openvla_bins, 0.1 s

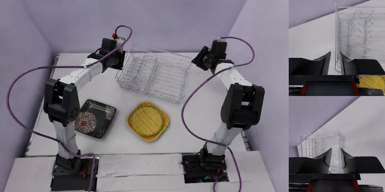R 293 -193 924, -10 -38 92, 84 46 28, 33. L -143 -180 926, 21 -27 94, 96 26 -14, 33. Camera 852, 2 -52 -85

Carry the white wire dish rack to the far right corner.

125 130 128 123 139 122 95 128 128 128 128 128 128 97
